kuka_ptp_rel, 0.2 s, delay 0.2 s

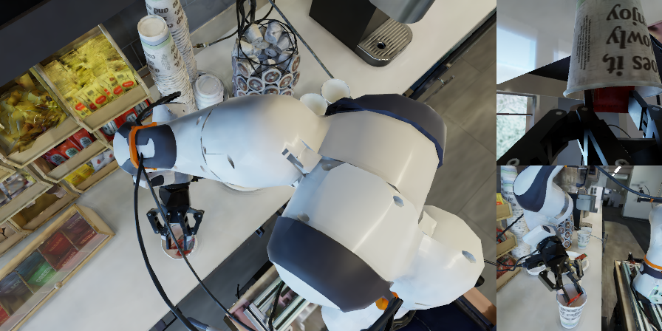R joints 12 12 1 -132 45 100 -150, 324 257 122, -61 58 -54, -70 -72 2, 40. Camera 176 153 882, 23 -21 -95, -68 -74 0

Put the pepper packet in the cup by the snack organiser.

PTP_REL {A1 0.02, A2 -0.02, A3 0.03, A4 0.04, A5 -0.05, A6 0.08, A7 0.10}
GRIP(55.2)
